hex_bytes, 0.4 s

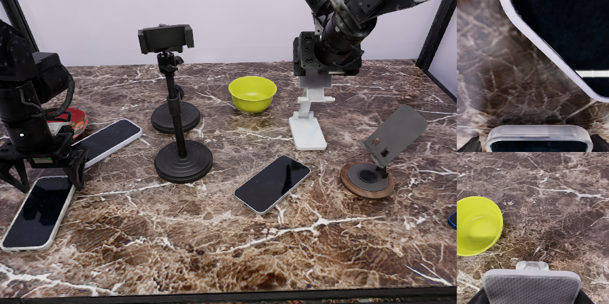R 167 292 574, -2 74 67, 100 2 2, 65. L -324 421 392, 0 99 -13, 100 0 4, 95. Camera 435, -1 66 75, 100 1 0

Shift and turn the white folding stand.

8037FE8048008008005A0800800800800801807000
